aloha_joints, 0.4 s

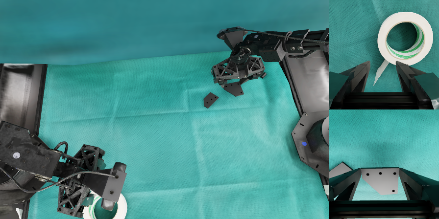R joints -43 8 32 -3 48 45, 226 -213 43, 6 0 -100, 11 -99 1, 57. L joints -18 -16 42 0 54 0, -86 203 122, -5 -16 -99, -95 32 0, 37. Camera -195 28 780, 42 -1 -91, -8 -100 -2
[-0.321, -0.284, 0.735, -0.006, 0.950, 0.002, 0.55, -0.745, 0.146, 0.554, -0.052, 0.830, 0.788, 0.84]

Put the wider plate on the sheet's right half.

[-0.323, -0.504, 0.866, -0.002, 0.854, 0.000, 0.56, -0.560, 0.021, 0.696, -0.083, 0.824, 1.175, 0.24]
